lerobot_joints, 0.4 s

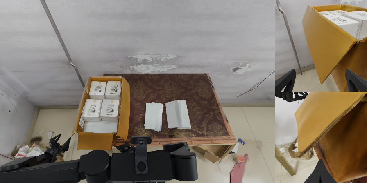R joints -22 17 97 -106 -21 -28 6, 185 161 140, 36 92 -17, 93 -36 1, 0. L joints 68 -96 -134 90 66 -12 57, 240 515 202, 92 -35 -20, -35 -93 -1, 75. Camera -105 36 1309, 55 -3 -83, -2 -100 2
{"right_j1.pos": -22.0, "right_j2.pos": 17.4, "right_j3.pos": 97.2, "right_j4.pos": -106.1, "right_j5.pos": -21.4, "right_j6.pos": -27.9, "right_j7.pos": 6.1, "right_grip.pos": 0, "left_j1.pos": 68.1, "left_j2.pos": -96.3, "left_j3.pos": -133.9, "left_j4.pos": 90.4, "left_j5.pos": 65.7, "left_j6.pos": -12.1, "left_j7.pos": 57.2, "left_grip.pos": 75}

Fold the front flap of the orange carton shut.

{"right_j1.pos": -22.0, "right_j2.pos": 17.4, "right_j3.pos": 97.2, "right_j4.pos": -106.1, "right_j5.pos": -21.4, "right_j6.pos": -27.9, "right_j7.pos": 6.1, "right_grip.pos": 0, "left_j1.pos": 57.7, "left_j2.pos": -86.3, "left_j3.pos": -134.4, "left_j4.pos": 86.7, "left_j5.pos": 70.7, "left_j6.pos": -5.9, "left_j7.pos": 66.4, "left_grip.pos": 75}
